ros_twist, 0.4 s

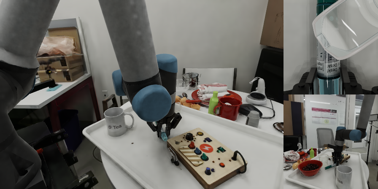R 456 -23 29, 8 12 -99, 84 -54 0, 21. Camera 90 -358 406, 58 71 -39, 75 -66 -8

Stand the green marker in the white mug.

twist: {linear: {x: -0.037, y: 0.022, z: 0.009}, angular: {x: 0.00, y: 0.00, z: 0.00}}
gripper: {position: 0.000}
